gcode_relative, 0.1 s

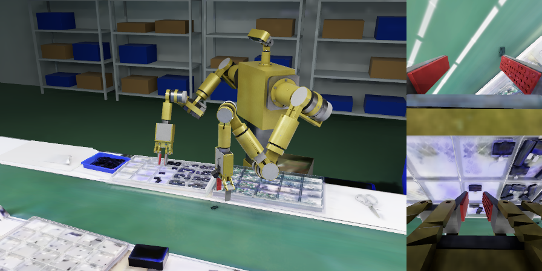R 540 -56 78, 20 27 -94, -81 59 0, 26. L 408 429 113, 0 -1 -100, -1 -100 1, 83. Camera 958 1672 870, -33 -88 -34, -94 35 0

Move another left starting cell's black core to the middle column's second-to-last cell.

T1 G91 G1 X0.1 Y-0.9 Z-2.9 A-0.2 B0.2 C-0.1 S26.9
